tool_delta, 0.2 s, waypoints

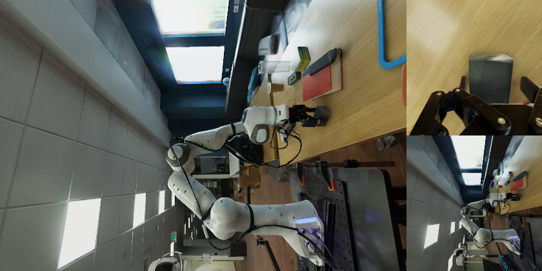R 856 494 -339, 1 100 0, 57 -1 -82, 84. Camera 516, 96 -4 -28, 4 100 0

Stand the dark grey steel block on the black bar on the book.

R500492499501499498501
